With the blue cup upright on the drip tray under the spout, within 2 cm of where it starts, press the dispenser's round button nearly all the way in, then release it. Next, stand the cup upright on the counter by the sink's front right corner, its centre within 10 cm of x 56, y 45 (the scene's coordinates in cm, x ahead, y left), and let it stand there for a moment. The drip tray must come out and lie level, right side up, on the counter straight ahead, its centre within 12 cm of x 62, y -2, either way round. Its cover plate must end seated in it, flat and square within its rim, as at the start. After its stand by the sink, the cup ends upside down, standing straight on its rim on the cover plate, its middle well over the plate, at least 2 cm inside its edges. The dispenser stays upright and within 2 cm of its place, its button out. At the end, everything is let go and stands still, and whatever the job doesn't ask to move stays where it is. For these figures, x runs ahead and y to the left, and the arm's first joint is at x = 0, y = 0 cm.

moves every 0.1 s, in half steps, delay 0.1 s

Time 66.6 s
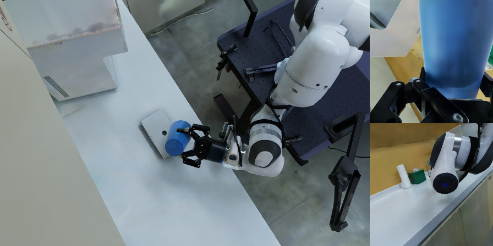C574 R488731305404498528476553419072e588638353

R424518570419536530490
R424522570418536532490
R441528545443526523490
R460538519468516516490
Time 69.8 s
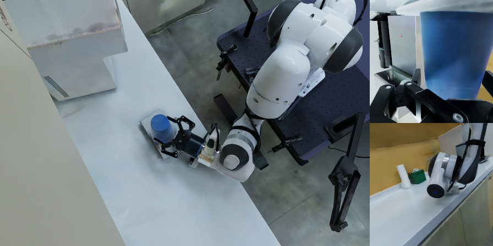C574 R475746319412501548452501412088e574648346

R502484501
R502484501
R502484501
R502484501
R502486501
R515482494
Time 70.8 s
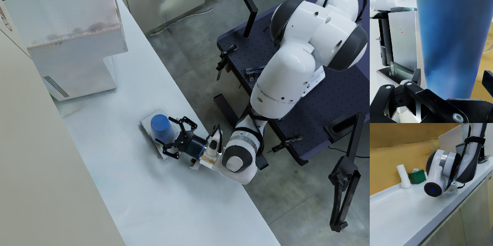C574 R478742316413500549451499413088e577647346

R563476473506498497500
R554476482506498497500
R545478489506498497500
R539480492506500497500
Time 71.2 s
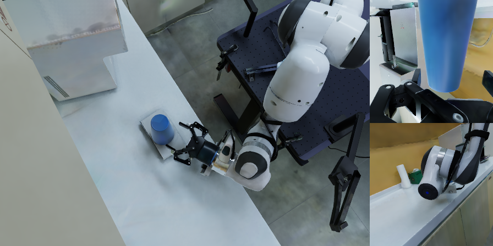C574 R487738311413500549451498413088e581645346

R533482494506500497500
R529486493506500497500
R525488496506500497500
R523490497507500495500
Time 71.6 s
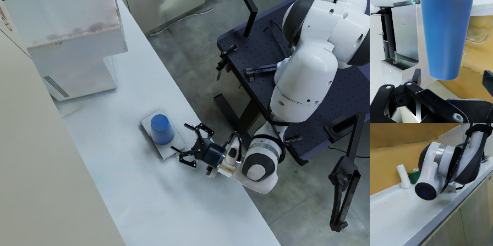C574 R491735309413499549451498413088e583644346

R523490497507500495500
R523490497506498497500
R520490497506498497500
R516494500506498497500
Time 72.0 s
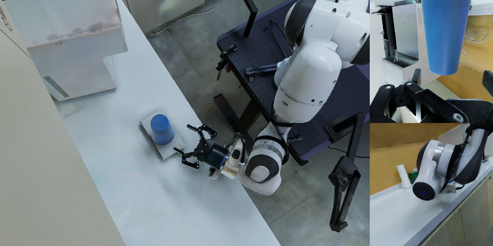C574 R493734308413500549451498413088e584643346

R511496504506500497500
R509498505506500497500
R507498504506500497500
R507498504505500496500
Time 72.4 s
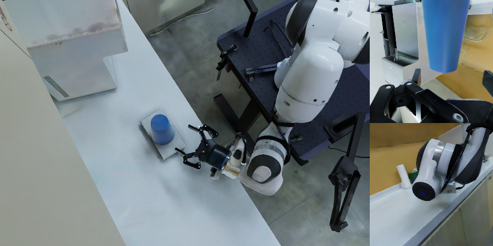C574 R494734307412499548452498413088e585643346

R507498504
R505498503
hold
hold
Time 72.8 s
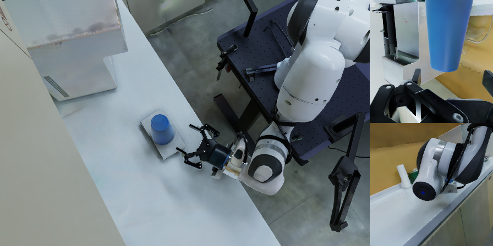C574 R495733308413500548452501413088e585642346

hold
hold
R498502499
R498502499
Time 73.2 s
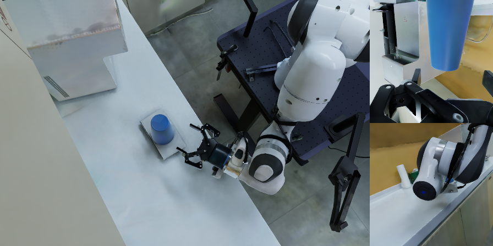C574 R495733308412499548452501412088e586642347

R498502499
R498502499
R498502499
R498502499
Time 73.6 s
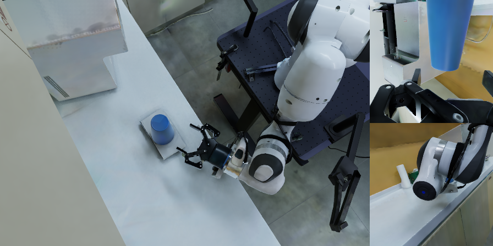C574 R495733308412499548452501412088e586642347

R498502499
R498502499
R498502499
R498502499
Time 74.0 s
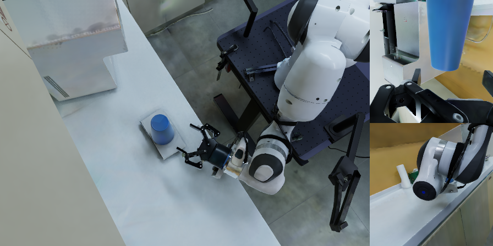C574 R495733308412500548452501412088e586642347

hold
hold
hold
hold
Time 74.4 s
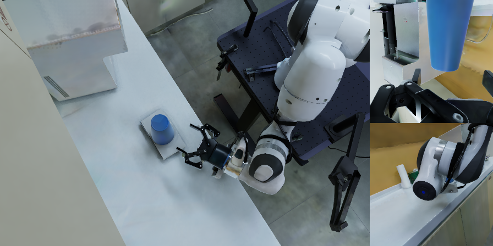C574 R495733308412500548452501412088e586642347

done
